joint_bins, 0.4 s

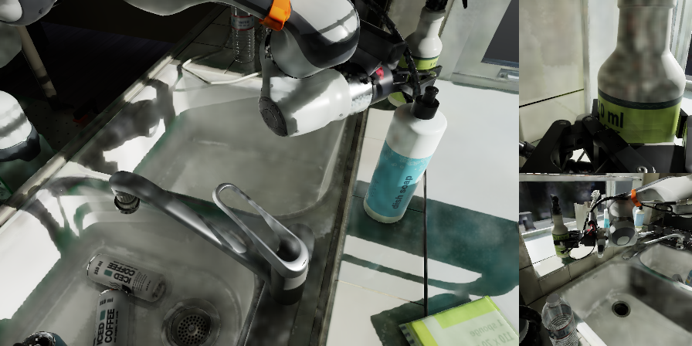R joints -2 40 17 -81 116 138 40, 846 280 182, 64 77 0, 77 -64 0, 67. Camera 744 -413 515, -21 67 -71, 95 31 1

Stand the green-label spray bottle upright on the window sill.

128 128 128 128 128 128 128 78
